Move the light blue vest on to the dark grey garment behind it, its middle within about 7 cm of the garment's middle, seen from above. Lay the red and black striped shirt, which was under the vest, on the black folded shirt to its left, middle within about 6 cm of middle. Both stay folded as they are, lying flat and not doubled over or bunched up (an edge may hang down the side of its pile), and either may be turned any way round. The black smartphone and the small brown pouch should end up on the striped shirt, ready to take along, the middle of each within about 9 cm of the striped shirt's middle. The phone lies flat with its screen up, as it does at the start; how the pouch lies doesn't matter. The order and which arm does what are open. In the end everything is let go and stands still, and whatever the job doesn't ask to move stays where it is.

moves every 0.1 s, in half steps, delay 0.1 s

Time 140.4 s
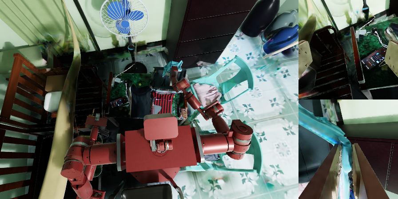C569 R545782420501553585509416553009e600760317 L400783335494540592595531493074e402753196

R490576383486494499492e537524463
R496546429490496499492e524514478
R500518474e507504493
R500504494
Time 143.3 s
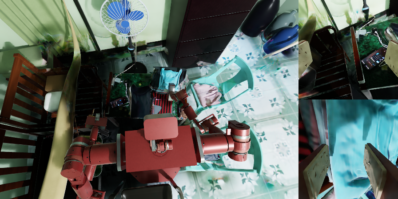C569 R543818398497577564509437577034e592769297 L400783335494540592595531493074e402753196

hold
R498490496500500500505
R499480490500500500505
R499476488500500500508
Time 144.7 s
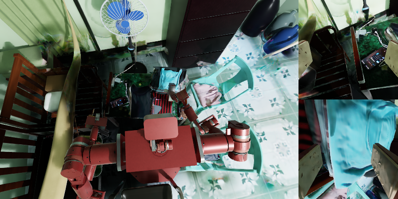C569 R543811394497577564509436577050e593770294 L400783335494540592595531493074e402753196

R551524440490502501500e536520449
R573528412488502501500e552524426
R589530389486502499500e566522405
R599524374486500497500e573514392
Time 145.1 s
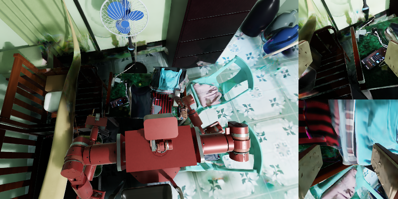C569 R554815379497581559510442581050e601773282 L400783335494540592595531493074e402753196

R599512364486498495500e576504384
R594500361487496493500e575494388
R583490372489494493500e571484395
R567486389491492493500e559478411
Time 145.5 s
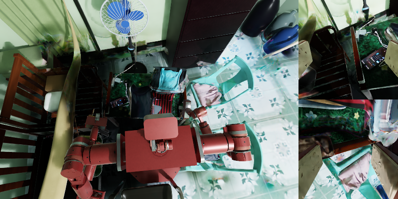C569 R574816352499586551506449586050e615774260 L400783335494540592595531493074e402753196

R547486414493494493500e546480433
R528490448496496496500e527486460
R512496481e511494483
R502500496
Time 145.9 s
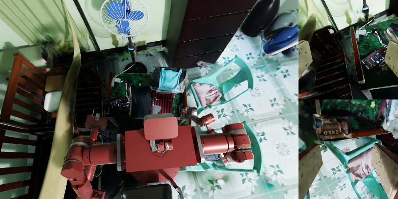C569 R583814336500588547501453588050e624771248 L400783335494540592595531493074e402753196

hold
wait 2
L510510505498500500500e503506506
L537534517492504495500e512522525
L577564534485510493500e522542552
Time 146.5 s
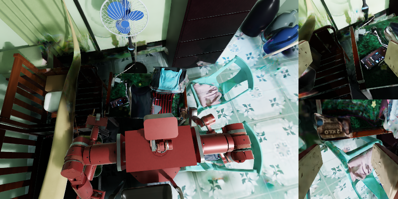C569 R583814336500588547501453588050e624771247 L402785336495541591595531491074e403755199

L622584550479518490500e532556579
L670592558473528492500e540562606
L714586558470542496500e548562626
L745568548472556502500e552552645
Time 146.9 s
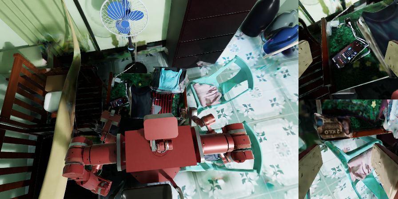C569 R583814336500588547501453588050e624771247 L432803346512557581592523470074e410765216

L758546531473566510500e556540655
L748526508476576518500e557522661
L720508486482580525500e556504655
L677500470488578529500e551488641
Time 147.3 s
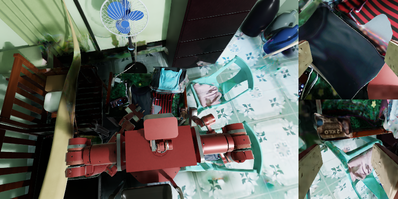C569 R583814336500588547501453588050e624771247 L485814349541574553561521424074e421772247

L629496464493572532500e546478622
L587494467496562530500e538474599
L552496474498546524500e528476575
L527496486499526514500e517484543
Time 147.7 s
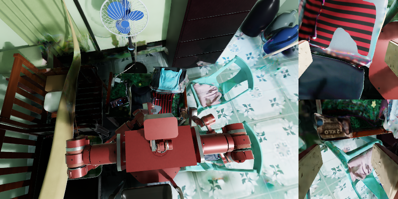C569 R583814336500588547501453588050e624771247 L510814342543586527512524404074e430769271

L508498495500508506500e507494517
hold
hold
hold
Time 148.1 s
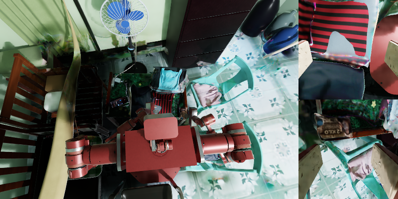C569 R583814336500588547501453588050e624771247 L512813340541588523503524403074e432767276

hold
L508502499e500498506
L528506496500504498500e501494516
L551514490502506496500e500490528
L566524483502506496500e499486538
L568540477502508496500e500480546
